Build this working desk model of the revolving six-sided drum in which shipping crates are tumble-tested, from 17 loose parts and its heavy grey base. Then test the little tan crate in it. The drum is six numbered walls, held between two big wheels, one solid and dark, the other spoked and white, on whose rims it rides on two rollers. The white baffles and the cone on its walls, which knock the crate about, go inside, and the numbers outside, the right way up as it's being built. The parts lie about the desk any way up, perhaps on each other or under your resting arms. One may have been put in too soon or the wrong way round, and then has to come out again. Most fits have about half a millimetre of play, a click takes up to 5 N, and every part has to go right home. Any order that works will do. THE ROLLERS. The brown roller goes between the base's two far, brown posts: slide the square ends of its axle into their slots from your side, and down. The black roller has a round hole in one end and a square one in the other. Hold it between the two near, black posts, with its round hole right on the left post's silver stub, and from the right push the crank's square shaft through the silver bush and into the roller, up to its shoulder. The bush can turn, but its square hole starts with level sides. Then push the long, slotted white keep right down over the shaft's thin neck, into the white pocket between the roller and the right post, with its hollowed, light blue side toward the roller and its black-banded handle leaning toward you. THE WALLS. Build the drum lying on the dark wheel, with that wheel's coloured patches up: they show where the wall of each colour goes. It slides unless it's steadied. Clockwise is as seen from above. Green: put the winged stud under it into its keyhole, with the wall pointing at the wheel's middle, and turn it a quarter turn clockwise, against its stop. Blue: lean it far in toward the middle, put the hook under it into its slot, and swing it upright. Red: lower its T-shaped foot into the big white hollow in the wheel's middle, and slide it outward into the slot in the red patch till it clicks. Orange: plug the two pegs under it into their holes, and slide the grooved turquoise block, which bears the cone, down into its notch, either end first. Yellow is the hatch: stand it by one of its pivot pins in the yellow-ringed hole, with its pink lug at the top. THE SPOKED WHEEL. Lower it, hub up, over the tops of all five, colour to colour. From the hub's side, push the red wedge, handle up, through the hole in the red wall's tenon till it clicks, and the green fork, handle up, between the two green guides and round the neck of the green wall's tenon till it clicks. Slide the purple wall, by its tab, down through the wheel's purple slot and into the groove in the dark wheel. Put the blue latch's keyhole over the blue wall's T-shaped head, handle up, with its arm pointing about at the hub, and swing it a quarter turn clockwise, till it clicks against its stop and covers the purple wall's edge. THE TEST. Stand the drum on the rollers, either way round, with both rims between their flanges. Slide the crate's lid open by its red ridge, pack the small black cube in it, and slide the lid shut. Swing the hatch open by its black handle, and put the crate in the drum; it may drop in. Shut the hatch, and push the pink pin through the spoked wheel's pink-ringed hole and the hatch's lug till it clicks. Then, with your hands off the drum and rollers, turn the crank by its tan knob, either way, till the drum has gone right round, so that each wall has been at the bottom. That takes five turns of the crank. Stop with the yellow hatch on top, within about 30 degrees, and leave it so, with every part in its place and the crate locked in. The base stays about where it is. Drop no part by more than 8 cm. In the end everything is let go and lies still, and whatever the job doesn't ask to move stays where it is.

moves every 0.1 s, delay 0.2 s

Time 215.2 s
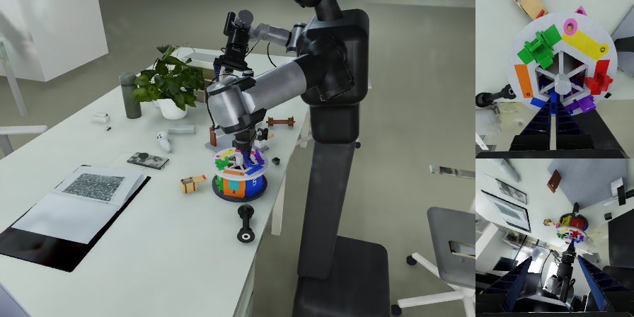C533 R489635593478569431595531500095e565603645 L506679518499600501530500595010e493594457

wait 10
L502502502500508501491
L503502505500516501491
L504502506500518500491
L504502505499518499491
L504502505499518500491
L505501504500518500491
L505501504500518500491
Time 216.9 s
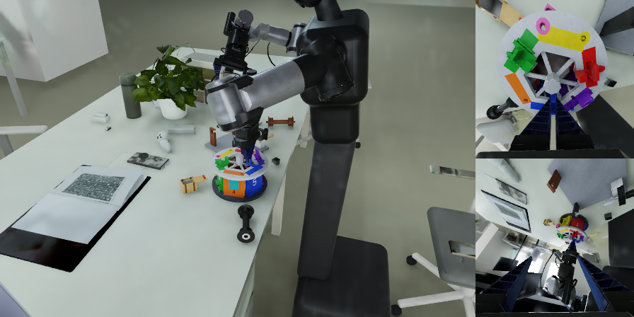C533 R489635593478569431595531500095e565603645 L507679521499600501558500581010e492594461

L505501504500518500491
L506501503499519500491
L506501503499519500491
L506501502500518500491
L506501502500518500491
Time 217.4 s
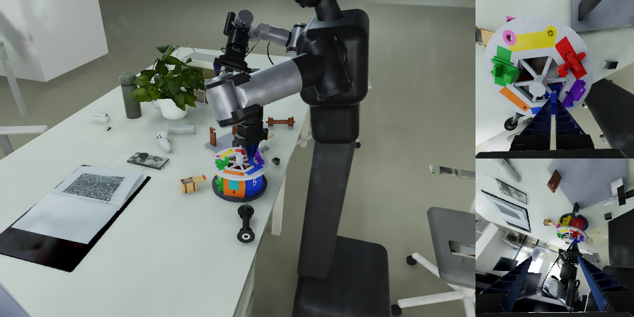C533 R489635593478569431595531500095e565603645 L510679524499600501582500557010e490594465

L507502501499519500491
L507502501499519500491
L507502501499518500491
L508502500500518500491
L508502500500519500491
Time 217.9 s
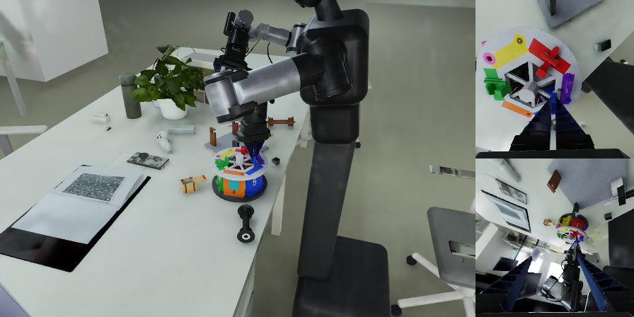C533 R489635593478569431595531500095e565603645 L513679525499600501596501527010e489593469

L508502499499519499491
L508502499499519499491
L508501498499518500491
L508502497500518500491
L508502497500519500491
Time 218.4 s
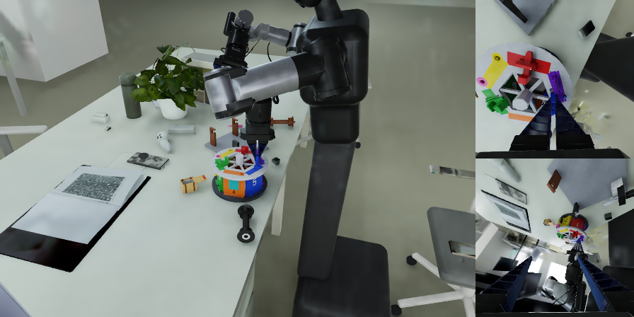C533 R489635593478569431595531500095e565603645 L516679526500600502600501494010e489592472

L508501497499518500491
L508501496499518500491
L505502497499511500491
L503502497499503499491
L502501498
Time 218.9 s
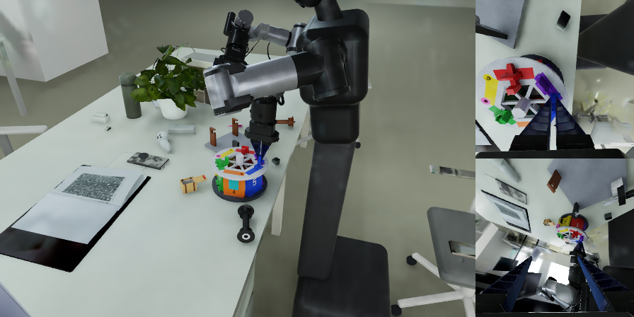C533 R489635593478569431595531500095e565603645 L519679525500600502594501465010e488591474

L501501498
L501501498
L501501498
L502501498
L502501498
L501501498
L501501498
L501501498
L502501498
L502501498
L501501498500500500515
L501501498500500500515
L502501498499500500512
